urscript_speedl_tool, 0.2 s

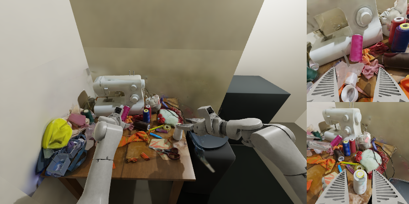R 180 508 517, -49 56 67, 81 -1 59, 71. L -215 585 599, -8 65 76, 95 29 -15, 119. Base. Camera 661, 1 57 82, 100 -2 0

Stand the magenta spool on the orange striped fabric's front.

speedl(in_tool([0.000, 0.000, 0.000, 0.00, 0.00, 0.00]), a=5) # right
rq_move(100) # right
speedl(in_tool([0.121, -0.007, 0.078, 0.03, -0.30, 0.29]), a=5) # left
rq_move(2) # left
set_base([0.000, 0.000, 0.00])
